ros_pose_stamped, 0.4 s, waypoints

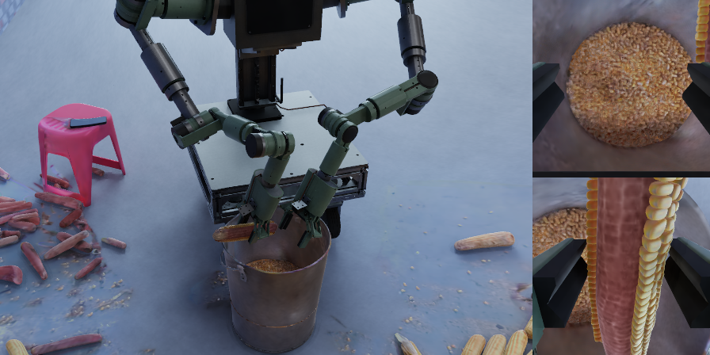R 540 -218 390, -23 -24 -94, -91 -28 30, 46. L 570 -101 366, 7 -46 -88, -93 -35 11, 71. Base. Camera 1709 -513 1392, -79 24 -56, 29 96 0
right_pose: {position: {x: 0.5395, y: -0.2175, z: 0.3896}, orientation: {x: 0.800, y: -0.576, z: -0.027, w: 0.167}}
right_gripper: {position: 0.0465}
left_pose: {position: {x: 0.5701, y: -0.1009, z: 0.3661}, orientation: {x: 0.805, y: -0.541, z: 0.164, w: 0.177}}
left_gripper: {position: 0.0709}
base: {forward: 0.0000, left: 0.0000, turn_left: 0.000}

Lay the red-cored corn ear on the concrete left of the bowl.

right_pose: {position: {x: 0.5409, y: -0.2183, z: 0.3892}, orientation: {x: 0.805, y: -0.576, z: -0.004, w: 0.140}}
right_gripper: {position: 0.0011}
left_pose: {position: {x: 0.5586, y: -0.1017, z: 0.3873}, orientation: {x: 0.802, y: -0.540, z: 0.177, w: 0.182}}
left_gripper: {position: 0.0697}
base: {forward: 0.0000, left: 0.0000, turn_left: -0.001}
